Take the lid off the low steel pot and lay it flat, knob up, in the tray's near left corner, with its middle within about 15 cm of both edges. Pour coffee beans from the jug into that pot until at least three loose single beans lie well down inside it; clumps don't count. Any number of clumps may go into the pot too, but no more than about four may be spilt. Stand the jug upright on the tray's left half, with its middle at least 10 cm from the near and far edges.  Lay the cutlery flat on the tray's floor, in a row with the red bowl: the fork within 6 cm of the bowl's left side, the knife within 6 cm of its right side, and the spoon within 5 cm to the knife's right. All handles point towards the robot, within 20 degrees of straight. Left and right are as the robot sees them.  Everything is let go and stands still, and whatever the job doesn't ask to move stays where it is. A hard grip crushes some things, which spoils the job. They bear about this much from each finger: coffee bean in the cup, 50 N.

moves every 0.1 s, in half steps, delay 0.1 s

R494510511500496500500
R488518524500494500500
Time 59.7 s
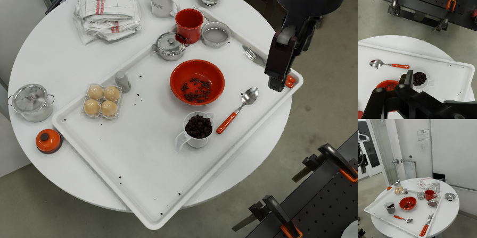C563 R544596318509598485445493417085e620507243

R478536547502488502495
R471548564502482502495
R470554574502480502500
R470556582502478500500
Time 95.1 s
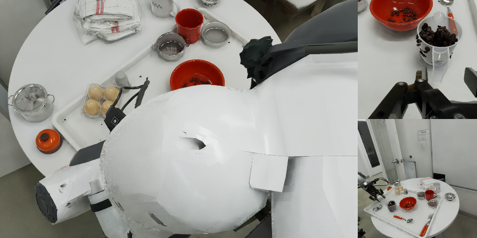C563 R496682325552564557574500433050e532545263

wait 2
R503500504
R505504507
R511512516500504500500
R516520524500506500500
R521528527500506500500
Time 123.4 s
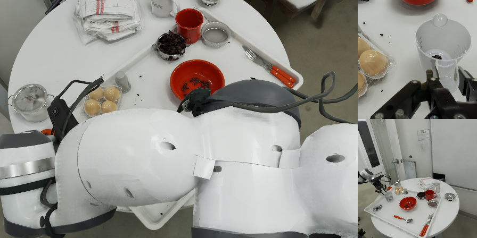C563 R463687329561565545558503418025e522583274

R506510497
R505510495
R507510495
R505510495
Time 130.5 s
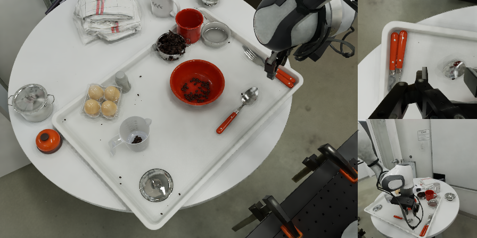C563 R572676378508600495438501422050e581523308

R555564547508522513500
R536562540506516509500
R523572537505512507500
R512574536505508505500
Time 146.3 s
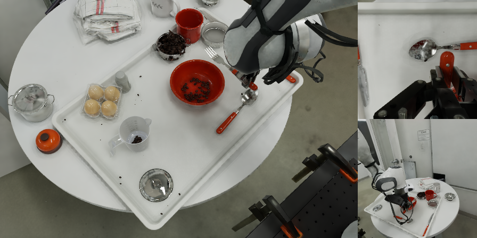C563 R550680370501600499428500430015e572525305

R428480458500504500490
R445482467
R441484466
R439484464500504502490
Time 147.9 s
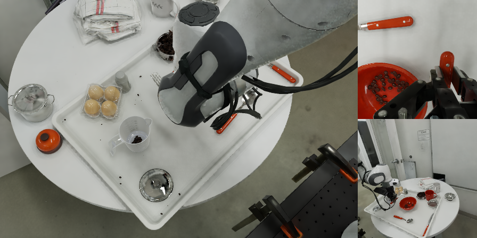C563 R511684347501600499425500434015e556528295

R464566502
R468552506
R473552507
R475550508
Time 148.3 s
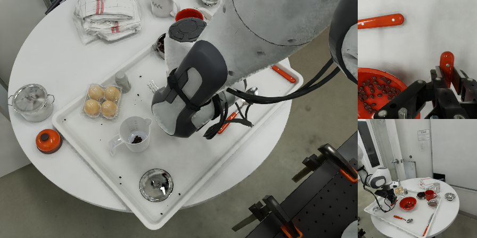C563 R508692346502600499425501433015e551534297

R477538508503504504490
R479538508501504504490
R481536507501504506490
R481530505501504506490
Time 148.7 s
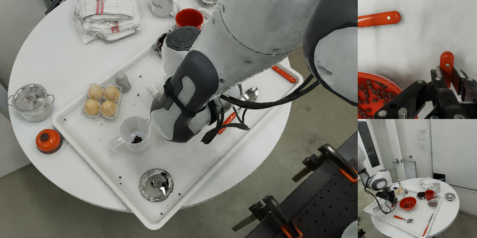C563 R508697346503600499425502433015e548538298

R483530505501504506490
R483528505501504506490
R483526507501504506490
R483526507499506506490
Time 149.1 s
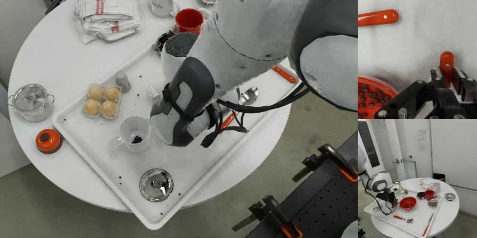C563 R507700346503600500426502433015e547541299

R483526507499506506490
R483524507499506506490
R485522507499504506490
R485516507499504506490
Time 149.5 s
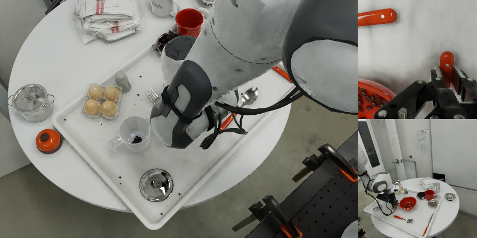C563 R507702346503600500426502433015e546542300

R485512507499504506490
R485510507499504506490
R485508507499504506490
R485508505499504506490
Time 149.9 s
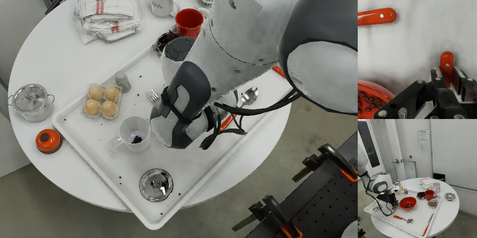C563 R507703346503600500425502434015e546543301

R489508504
R492506503
R496504503
hold
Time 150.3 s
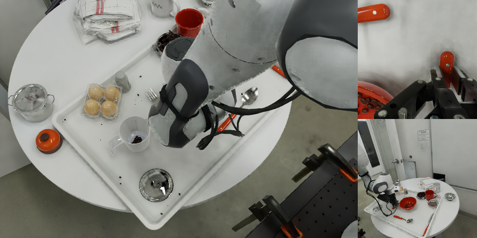C563 R505704347500600499424500435015e546544302

hold
hold
hold
hold
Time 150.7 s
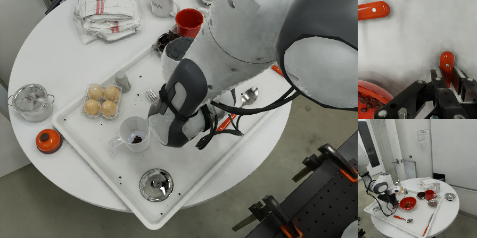C563 R505704347500600499424500435015e546545302

R502498500500500500514
R502498500500500500509
R502498500500500500509
hold
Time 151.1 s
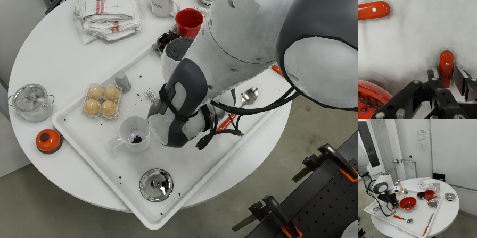C563 R505704347500600499424500435023e546545302

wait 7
R502482498
R502466498
R507426503500496500500
R514388508500494498500
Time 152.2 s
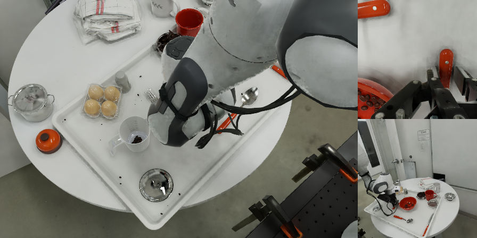C563 R505703348499600500424499435024e547543302

R532366523500484498505
R549356534497474496505
R563380544497464496509
R574410550497460494505
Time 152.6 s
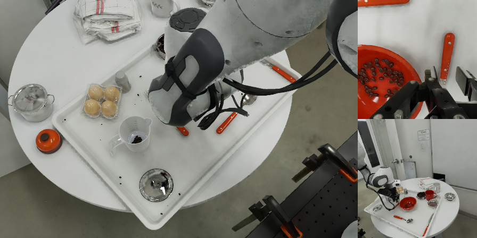C563 R506687353498600501430499429030e553534299

R569442545497462494505
R569466549497460494506
R566482551497458494506
R554488543497462494505
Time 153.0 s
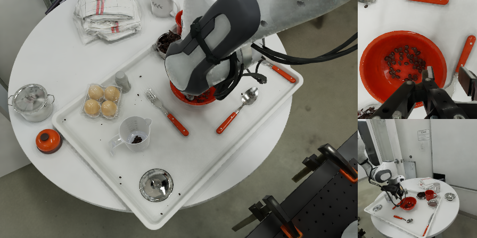C563 R515678363498600500444499417038e562527300

R554492552497462494506
R551492558497458496506
R542492554497464496506
R545496561497462496505
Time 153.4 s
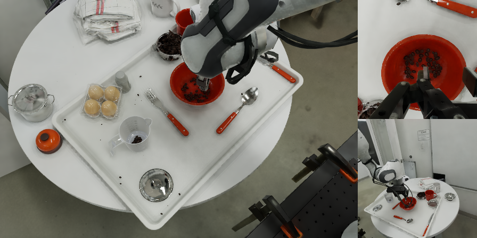C563 R524677370498600500461499408046e566527304

R548498565497458496505
R541502558497462494500
R546506563495460495505
R547510569495458495506
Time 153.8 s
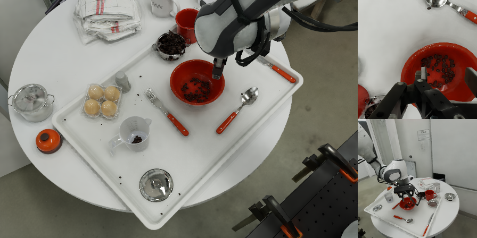C563 R531675378498600500476499403052e571527308

R539510562497464494505
R545512569497462494506
R547512571497458494506
R539510562497464494500
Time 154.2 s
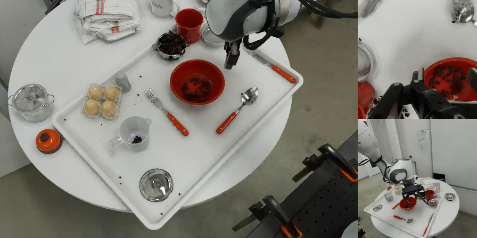C563 R539675388498600499497499400061e575530313

R545512569497462494505
R547512573497458494505
R540512564495464495500
R545518569495462495505
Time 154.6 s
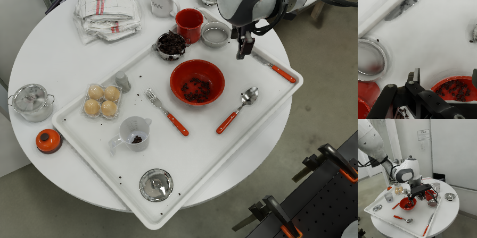C563 R545675396499600499513499401068e578532317

R547524573497460494505
R540526566497464496505
R542542566497464494500
R542554566497464494505
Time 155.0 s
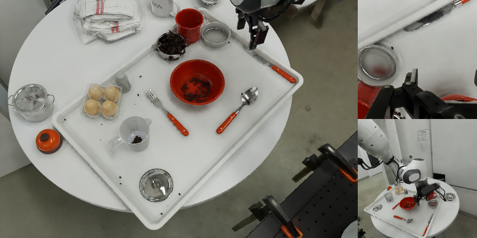C563 R553677406499600498533499406073e582536322

R529550552497472494500
R522560545497478494505
R517566538497480494500
R509554529497486494500
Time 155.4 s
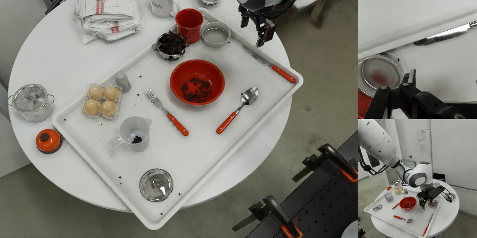C563 R558683412500600498545499411079e585543327

R506554523497490496500
R506552521497492496500
R503540518499494496500
R503540516499494496500
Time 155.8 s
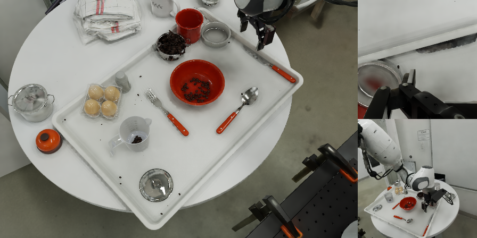C563 R560689414500600497549498413079e585548330

R500540514499496496500
R500534514
R500532514
R500532514
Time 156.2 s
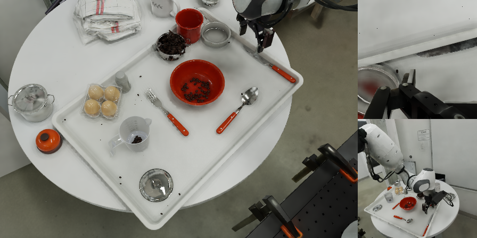C563 R560693415500600496550497413079e585551332

R500528512
R500530512
R500530512
R500526512
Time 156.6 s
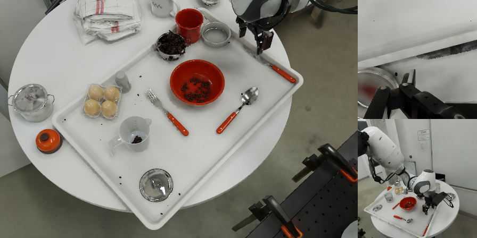C563 R560696415500600496550496413079e584553333

R500524512503496495500
R500522512503496495500
R500518512
R500516512
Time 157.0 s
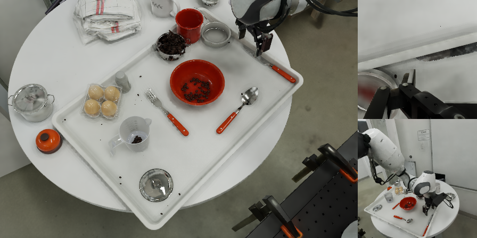C563 R560697415500600496550496414079e584555333

R500514512
R500512512
R500512510
R499508506
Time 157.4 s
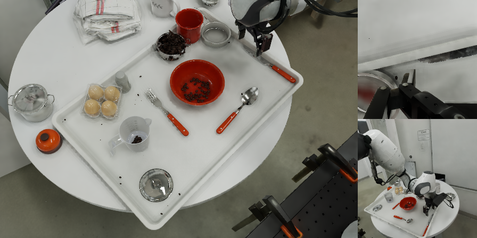C563 R560698416501600497552496415079e584556334

R499506504
hold
hold
hold
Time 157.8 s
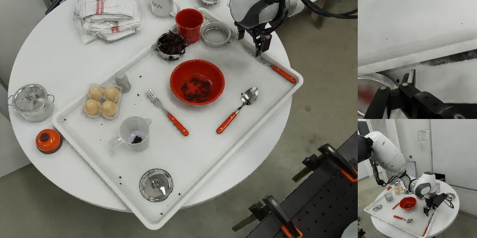C563 R560700416502600497552496415079e584557334

R500496498
R500496498
R499496496
R499498496
R499498496
R502498498
R502498498
R502498498
R502498498
R502498498
R502498498
R502498498
R502498498
R502498498
R502498498
R502502502
R501506506
R501508508
R502514510
R500518514500498500500
R501524516
R501530516
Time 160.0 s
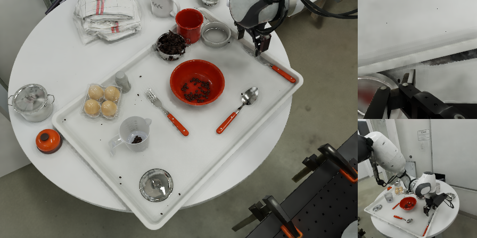C563 R560700417502600497551497414079e584557334

R501534516
R501532516
R501532516
R501532516
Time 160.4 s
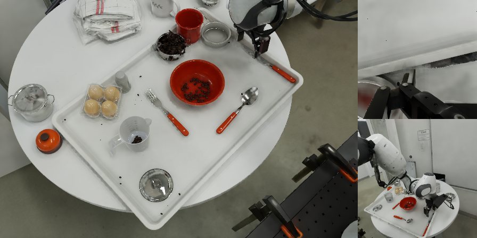C563 R560702417502600497551496414079e584559335

R501528516
R501528516
R501528516
R501526516
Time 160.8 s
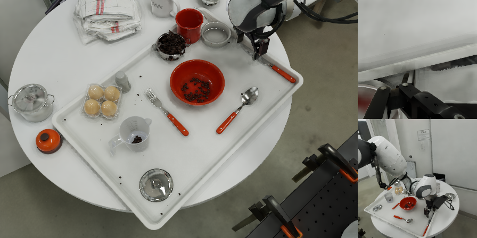C563 R560704417502600496551496414079e584561336

R501526516
R499526516
R499526516
R499526516
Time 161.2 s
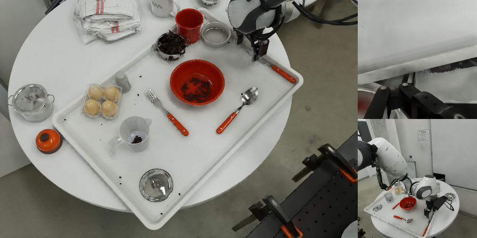C563 R560706417503600496551495414079e584562336

R499526516
R499526516
R499526516
R499528516
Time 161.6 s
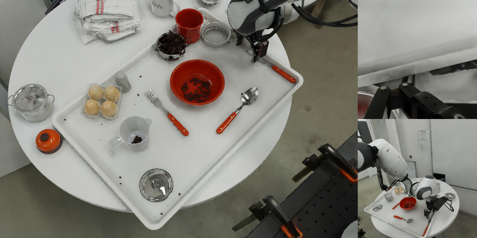C563 R560707417503600496551495414079e584564336

R500500500500500500500
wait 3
R502500498
R505500495502498502500
R511500492
R516500487
R522498484
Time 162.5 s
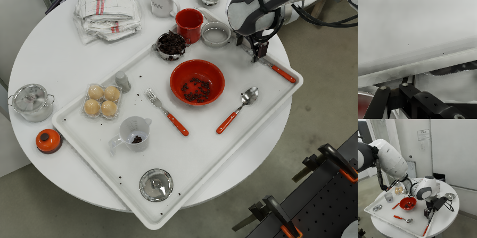C563 R560707417502600497551496414079e584563336

R525498481
R527498479
R527498479
R525498481
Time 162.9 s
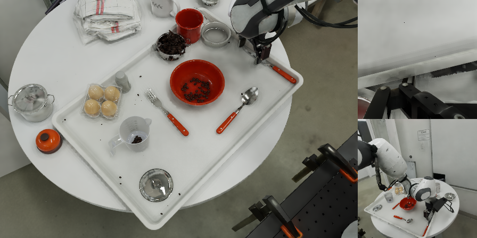C563 R562707415503600497551496414079e584562336

R522498484
R518498489500494502500
R516500489498494502500
R516500489
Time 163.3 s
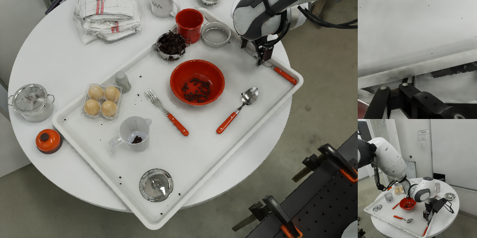C563 R564707414503600498551497414079e585561336

R516500489
R514500485
R511500484
R503500481
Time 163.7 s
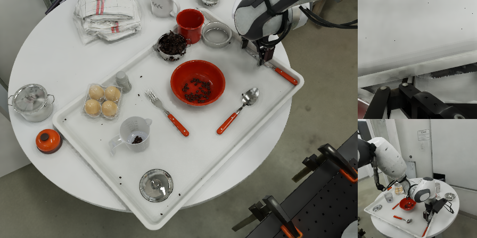C563 R565707413502600497552497415079e585560336

R496500478
R490500475
R487500472
R485500470
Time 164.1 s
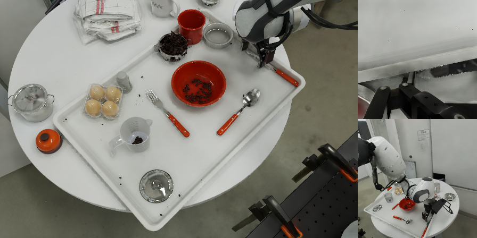C563 R564707411502600497553497415079e585559335

R483500471
R482498469
R482498469
R480494469500504498500
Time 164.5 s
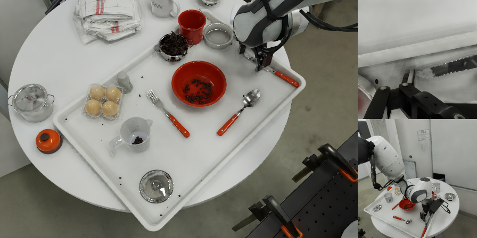C563 R562707408501600497554497416079e585558335

R481490471500508498500
R484474480500518498500
R488460490502526498500
R496456499502540500495
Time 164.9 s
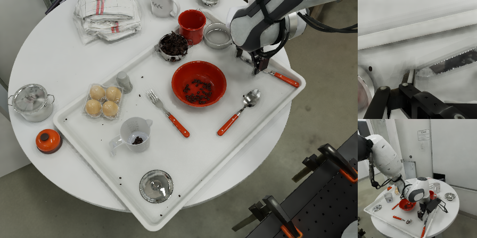C563 R559706404501600497551497414079e583555333

R500458502502548500495
R506470501500554500490
R513482496500558498495
R517492493500560498490
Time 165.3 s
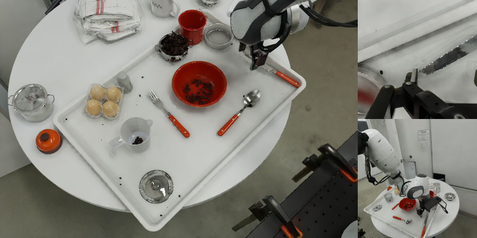C563 R558701405500600498536498407073e583551332

R521498490500560498495
R519498493500560500488
R510494500502560500493
R503490508504560501488
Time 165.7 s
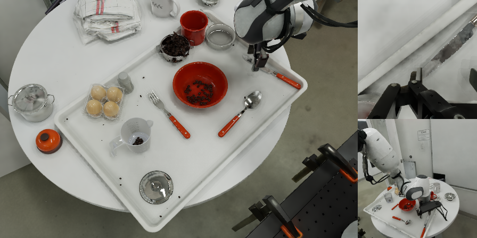C563 R563701403501600497505497400060e582550330

R499488508504560501495
R499488508504560501489
R499490508506560501493
R502492510506558499489
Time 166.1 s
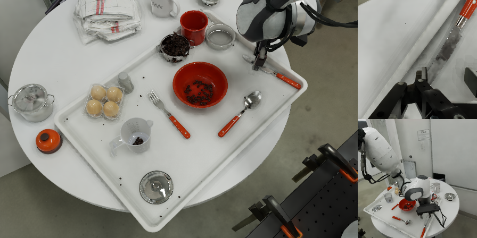C563 R565700403500600497481497402051e581549330

R500496510506558499494
R495498509504546501494
R492502510504534501500
R490502512504522501500
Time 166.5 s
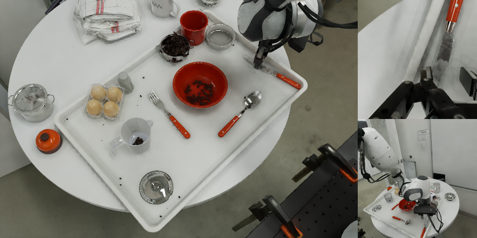C563 R568700403501600498456499410039e579549329

R488500512504514501500
R486500513504510501500
R484500513504506501500
R484500513504506501500
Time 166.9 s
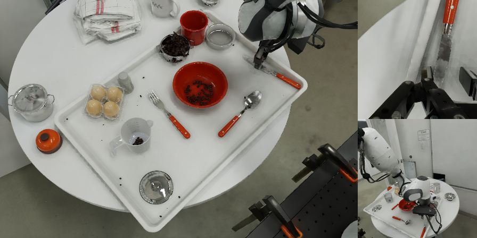C563 R568700403500600498450499414038e579549329

R484500513504506501500
R486500511
R492502510
R495502509
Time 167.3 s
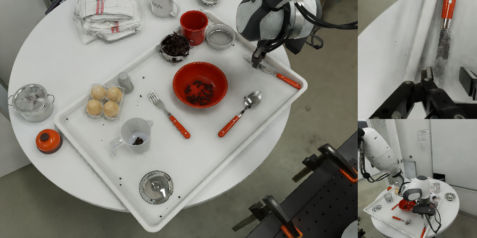C563 R567700403500600500448500415038e577549328

R501504508
R501504506
R501504506
R499506504
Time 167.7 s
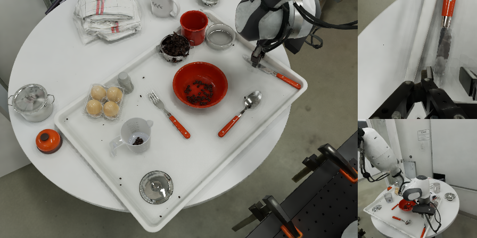C563 R567699404500600500447500415038e577549328

R498506502
R500506500
hold
hold
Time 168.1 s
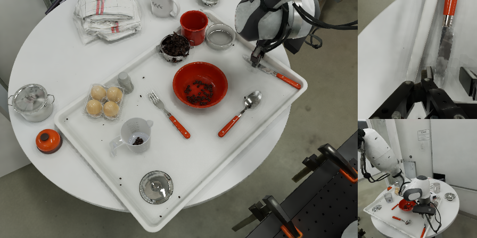C563 R567700404500600500447500415038e577549329

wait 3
R500486502
R502476502
R510458512500510500500
R520444519498520500500
